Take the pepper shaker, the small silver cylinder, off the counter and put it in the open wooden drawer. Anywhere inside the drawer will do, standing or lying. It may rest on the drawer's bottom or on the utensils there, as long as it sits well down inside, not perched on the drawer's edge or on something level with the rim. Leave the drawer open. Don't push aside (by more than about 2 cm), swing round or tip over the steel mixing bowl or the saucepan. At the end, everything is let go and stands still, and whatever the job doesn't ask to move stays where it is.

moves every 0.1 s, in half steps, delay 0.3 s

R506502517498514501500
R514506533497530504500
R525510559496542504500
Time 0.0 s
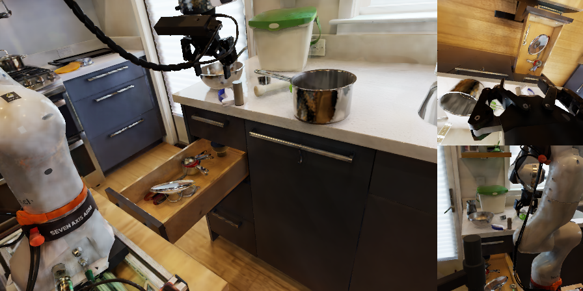C531 R490554426505599515415496552088e402454339

R537514582494548505500
R546518596492550506500
R553520601492550506500
R556522602492550506500
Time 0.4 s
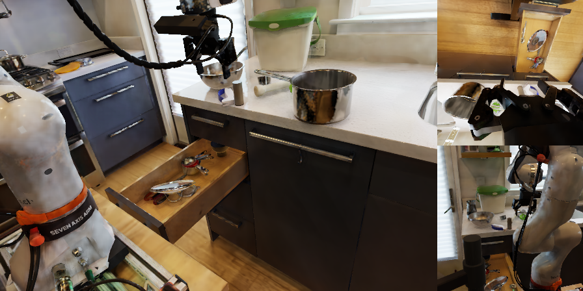C531 R490555430506599514423496563088e404454343

R557522599493552508500
R555520595493552508500
R552518595491552509500
R548514586488552508500
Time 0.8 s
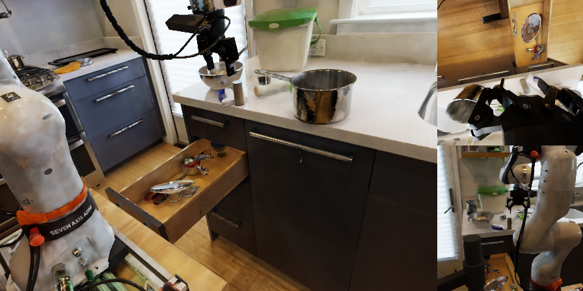C531 R497558446506599510444495583088e414454357

R543512577488550508500
R536510562488550508500
R530508550490550507500
R522504534489550505500
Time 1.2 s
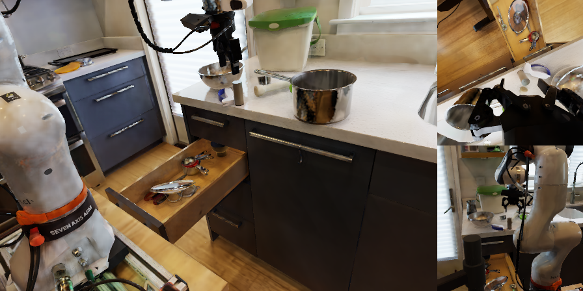C531 R502560457504600507464495593088e423457368

R514500524489550505500
R511498512490536503500
R507496505492522502500
R506496499494510501500
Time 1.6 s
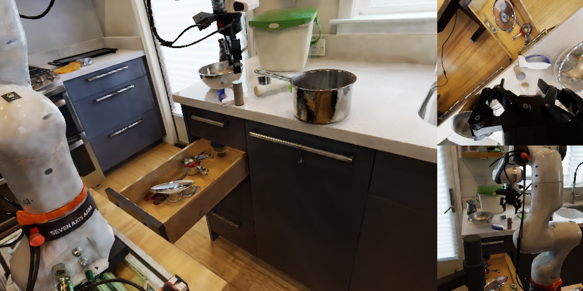C531 R505562465501600504489497599088e429461375

R505496497494506501500
R504496496494504501500
R504496494493502499500
R503498496
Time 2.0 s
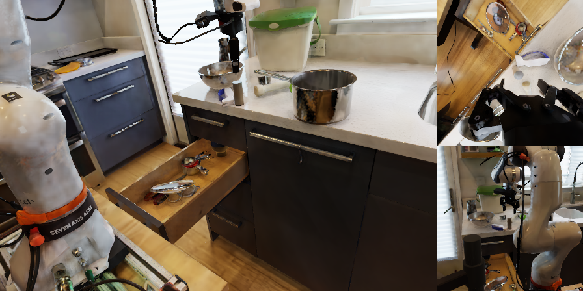C531 R506562466500600502501498600088e430462378

hold
hold
hold
hold
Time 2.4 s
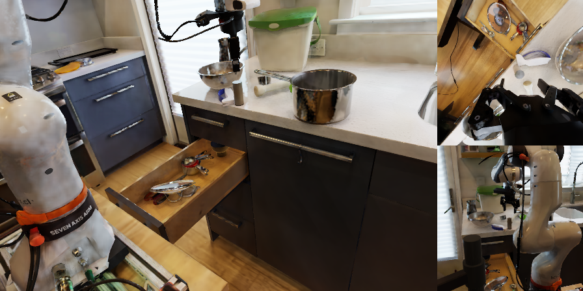C531 R506562466500600500502500600088e431462378

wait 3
R500518500
R501538502
R499566503
R501586506
R501584506
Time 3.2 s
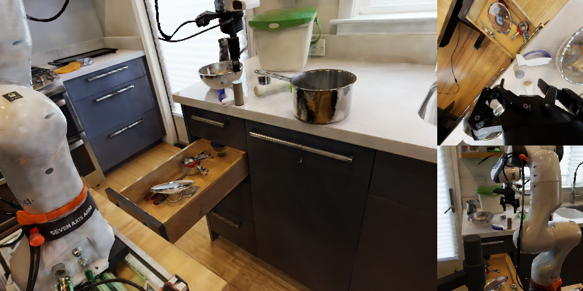C531 R506562466500600499502502600088e431463379

R503570505
R502546504
R501528502505500497500
R500514500505500497460
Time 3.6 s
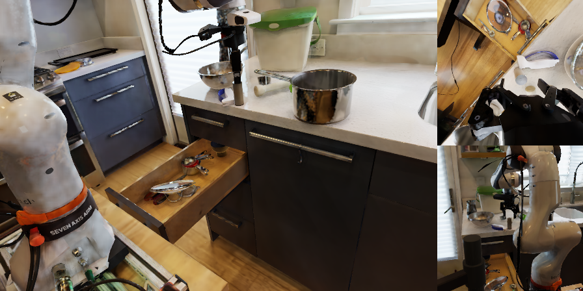C531 R506573466499600497502503600088e434465382

R498506501505500497460
R497504499505500497460
R497504499505500497460
R497504499505500497460
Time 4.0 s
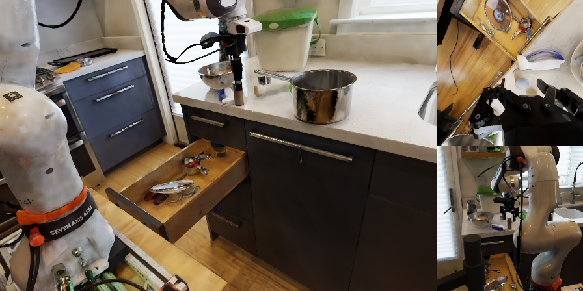C531 R507578467499600497502503600080e435466384

R497504499505500497460
R496502497504500498460
R496498496503500501465
R496498496503500501467
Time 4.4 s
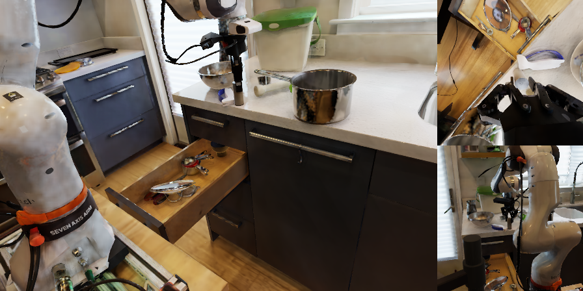C531 R507578467500600498502502600040e435466384

R496498496501500502467
R494498496501500502467
R497498499
hold
